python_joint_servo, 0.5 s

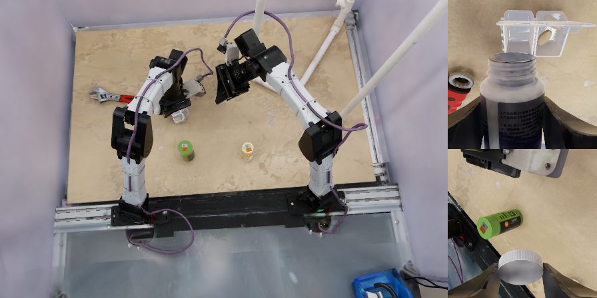R joints 29 115 113 -63 -37 11, 330 1 212, 0 69 -72, 45 -64 -62, 38. L joints -21 123 102 -72 -3 49, 366 206 67, -5 7 -100, -94 -35 2, 50. Camera -123 19 1215, 27 -1 -96, -6 -100 -1
right.servo_j([0.504, 2.003, 1.972, -1.092, -0.647, 0.185])
right.gripper.move(0.038)
left.servo_j([-0.362, 2.146, 1.778, -1.259, -0.049, 0.857])
left.gripper.move(0.050)

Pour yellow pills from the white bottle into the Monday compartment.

right.gripper.move(0.000)
left.servo_j([-0.234, 1.945, 1.472, -0.971, 0.197, 0.976])
left.gripper.move(0.009)
